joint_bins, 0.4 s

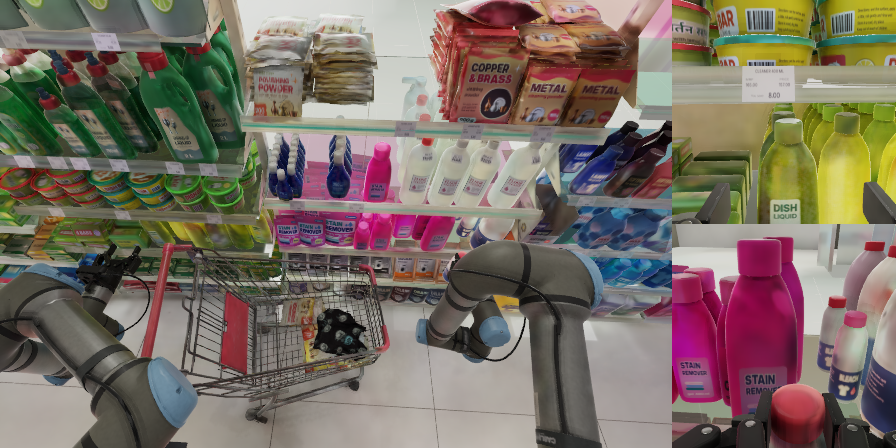R joints -99 -172 -102 76 100 -3, 654 -499 -451, 96 1 -28, 1 -100 0, 35. L joints -30 -185 -71 69 28 5, 645 695 -463, 100 -4 -3, -4 -100 1, 87. Camera 73 -89 511, 59 3 -81, 5 -100 0

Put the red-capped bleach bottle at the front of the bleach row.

124 127 167 90 122 130 1 128 128 128 128 128 128 254
